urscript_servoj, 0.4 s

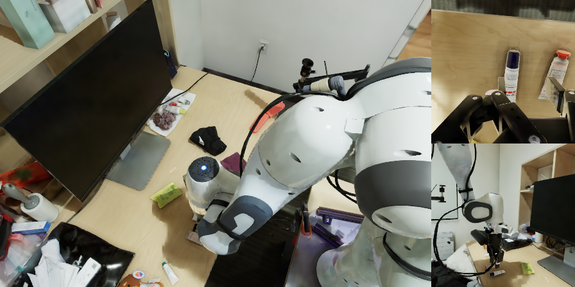R joints 12 12 -9 -151 8 164 -8, 429 17 58, 1 1 -100, -8 100 1, 50. Camera 279 276 921, 23 -52 -82, -91 -40 0
servoj([0.2118, 0.2081, -0.1494, -2.6355, 0.1356, 2.8678, -0.1314])
rq_move(108)

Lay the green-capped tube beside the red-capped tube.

servoj([0.3123, 0.1879, -0.1082, -2.5687, 0.0471, 2.7697, -0.1207])
rq_move(6)
